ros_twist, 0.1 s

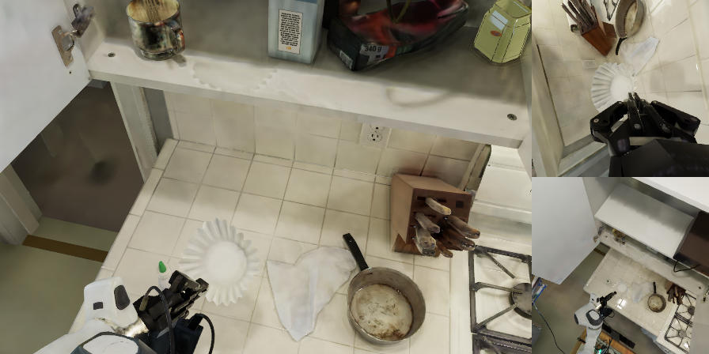R 472 216 221, 78 -29 -55, -51 21 -84, 8. Camera 148 10 993, 60 16 -78, 25 -97 0

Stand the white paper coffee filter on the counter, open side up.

twist: {linear: {x: -0.014, y: 0.002, z: -0.109}, angular: {x: 0.01, y: 0.03, z: -0.01}}
gripper: {position: 0.007}
